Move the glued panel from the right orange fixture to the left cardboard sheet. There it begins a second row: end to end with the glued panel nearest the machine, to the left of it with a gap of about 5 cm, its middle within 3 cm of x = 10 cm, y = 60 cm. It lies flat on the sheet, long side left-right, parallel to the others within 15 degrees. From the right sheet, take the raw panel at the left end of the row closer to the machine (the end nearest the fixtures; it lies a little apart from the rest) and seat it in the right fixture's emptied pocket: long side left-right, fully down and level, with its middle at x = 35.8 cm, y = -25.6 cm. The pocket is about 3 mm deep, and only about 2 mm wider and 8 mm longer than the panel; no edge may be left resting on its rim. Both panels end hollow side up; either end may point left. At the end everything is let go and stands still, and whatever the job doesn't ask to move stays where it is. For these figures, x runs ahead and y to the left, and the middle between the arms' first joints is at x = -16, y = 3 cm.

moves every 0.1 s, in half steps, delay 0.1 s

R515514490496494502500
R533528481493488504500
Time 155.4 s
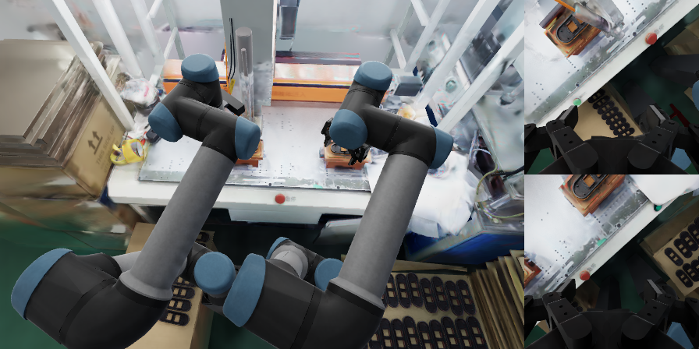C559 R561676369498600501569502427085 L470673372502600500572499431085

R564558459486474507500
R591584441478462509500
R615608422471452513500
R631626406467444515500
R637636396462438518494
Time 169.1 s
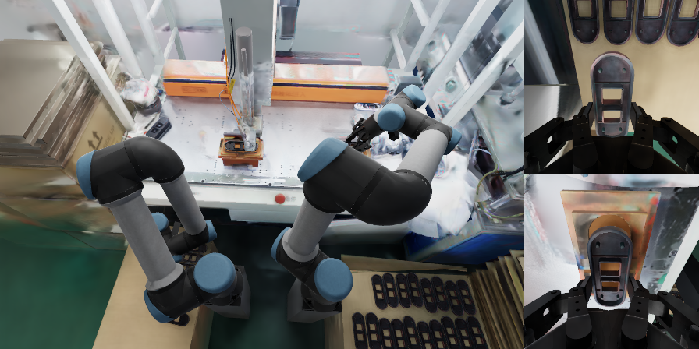C559 R589722414455589502495500400044 L387804347471595514486510402044

R496502500 L499506503
R496502500 L498504501
R496502500
hold
hold
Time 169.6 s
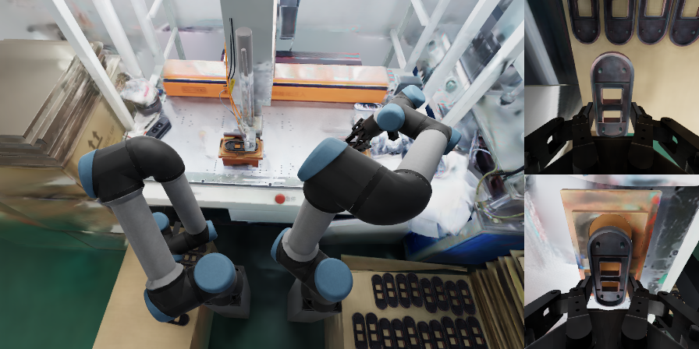C559 R588722414455589502494500400044 L387805348471595514486510402044

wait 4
R502508499 L489512508
R502516499 L477526517
R502520499 L453554536
R502520499 L435578552
R502516499 L427592559
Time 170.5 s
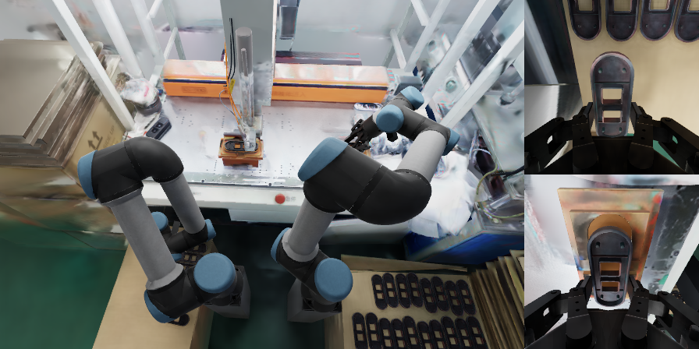C559 R588724414454589502494500400044 L383808350471595514486510402044

R502512499 L424600562
R502508499 L438594553
R502506499 L451584544
R502504499 L467570531
R502504499 L478556523
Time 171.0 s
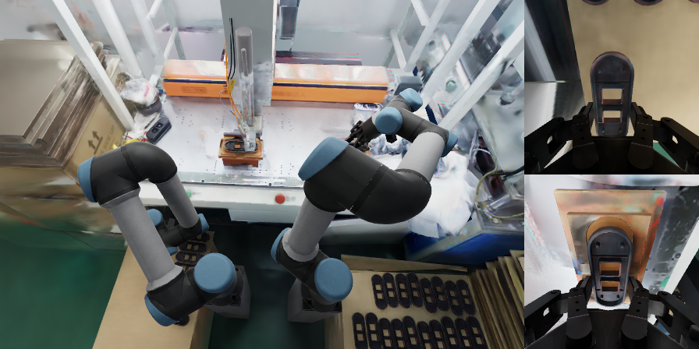C559 R588726414454589502494500400044 L374822359471595514486510402044

R502504499 L487542514
R502504499 L493532508
R502506499 L497524506
R500506500 L498518505
R500504500 L499514503
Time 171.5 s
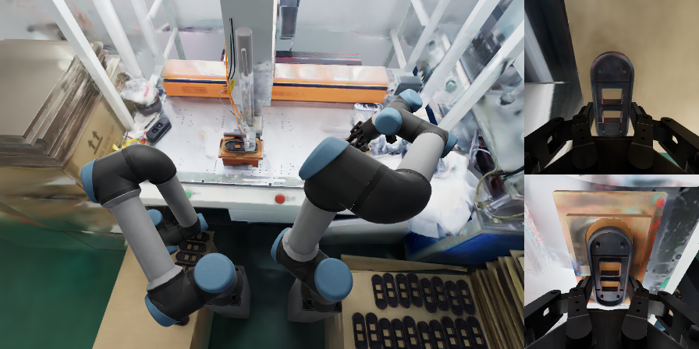C559 R588727414454589502494500400045 L372827360471595514486510402044

L499510503
L499508503
L499506503
L501504502
hold
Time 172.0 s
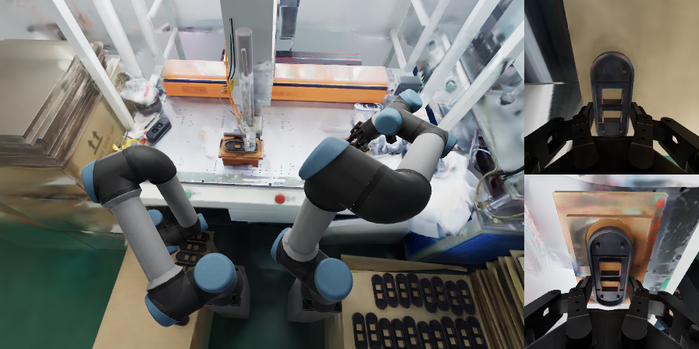C559 R588727414454589502494500400045 L372828361471595514486510402044

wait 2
R500502500502500499517 L500500500502498499518
R500502500502500499517 L500500500500498500518
R500502500502500499517 L500500500500498500518
R500502500500500500518 L500500500500500500518
R500484500500498500515 L500480496500500500513
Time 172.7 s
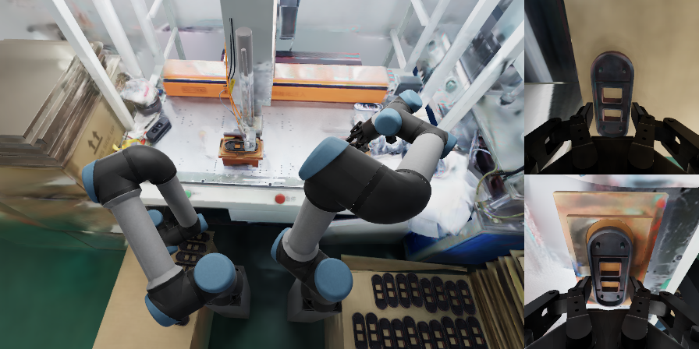C559 R588727414455589503494500400062 L372828361471595514487510401062

R500464500 L501458493
R513432500500500500510 L511422469500500500510
R527402499500500500509 L522392448500500500510
R542384498500500500519 L533376430500500500519
R553376497502500499519 L539368419500500500519
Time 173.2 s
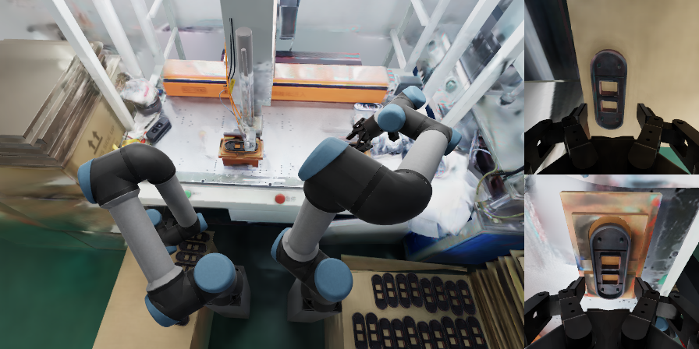C559 R590720414454589502495500400071 L373819357471595514487510401071

R548390497502500499515 L536384427500500500514
R541406496501500497514 L532404436501500502513
R528432497501500497505 L521434455501500502505
R517454498 L514458470
R510470497 L507476483
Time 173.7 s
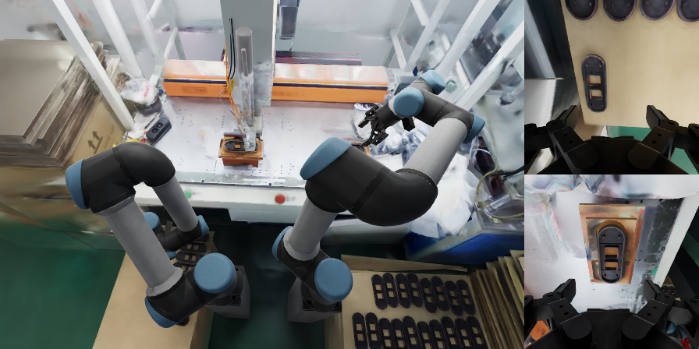C559 R596707414454589503495500400085 L378805348471595514487510401085

R504480498 L503486492
R502486499 L500492496
R500492500 L498494496
L497494499
L497496499
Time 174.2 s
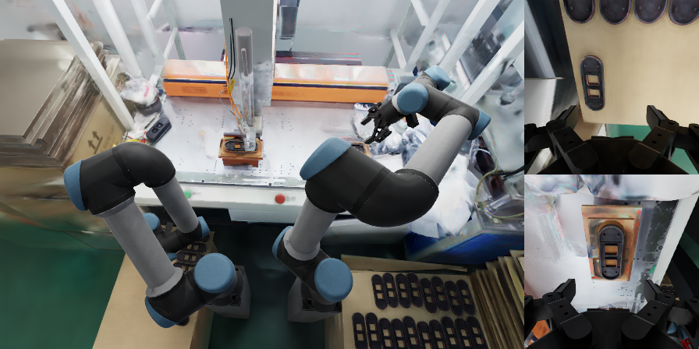C559 R597704414455589503495500400085 L379804347470594514487510401085

R498504501
R498506501
R498506501
R498506501
R497504499
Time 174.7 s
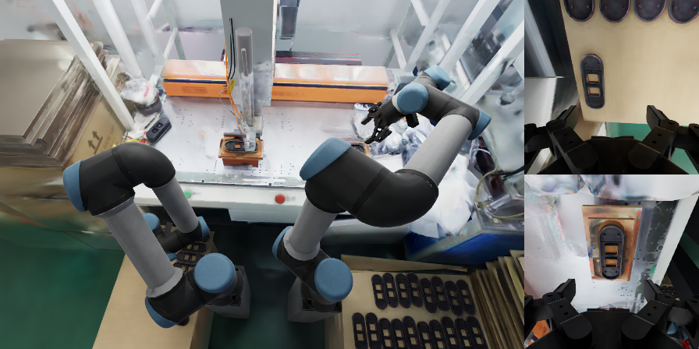C559 R597704414455589503495501400085 L378803347470594514486511401085

hold
hold
hold
hold
hold
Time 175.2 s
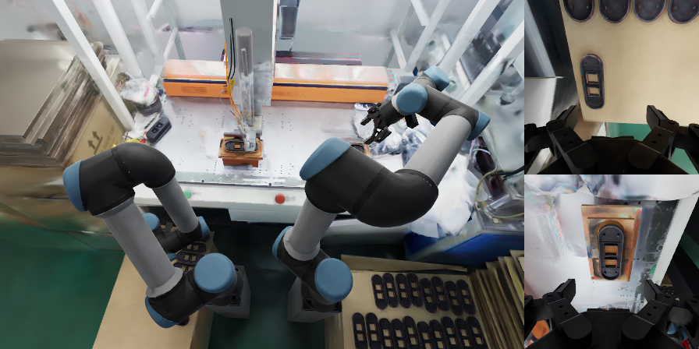C559 R597704414455589503495500400085 L378803347470594514486511401085

hold
hold
hold
hold
hold
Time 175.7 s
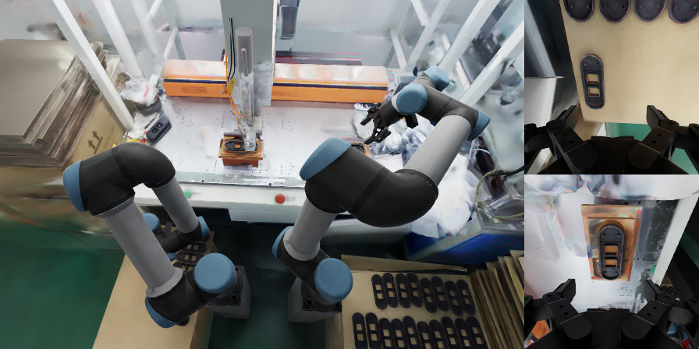C559 R597704414455589503495500400085 L378803347470594514487510401085

hold
hold
hold
hold
hold
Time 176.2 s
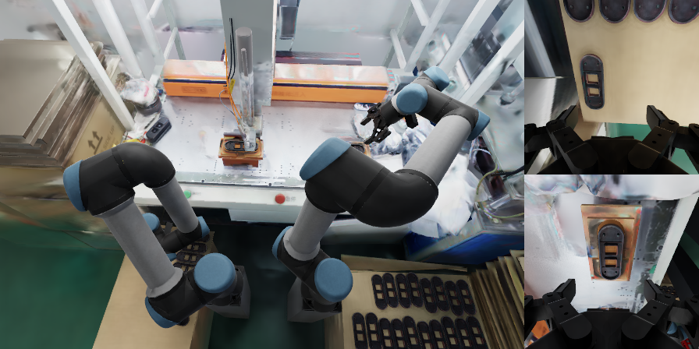C559 R597704414455589503495500400085 L378803347470594514487510401085

done
